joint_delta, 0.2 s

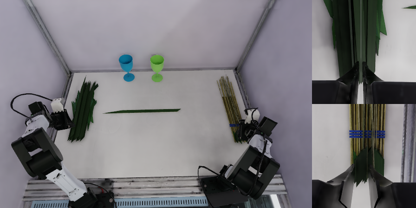R joints -47 69 29 -11 -26 -33, 226 -470 67, 71 -11 -70, -11 -99 5, 20. L joints 25 110 75 -33 32 23, 393 411 72, 52 -35 -78, -15 -94 32, 2. Camera -132 26 985, 54 -7 -84, -14 -99 -1

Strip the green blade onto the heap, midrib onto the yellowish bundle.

R500499500500500500489 L499502500502502498498
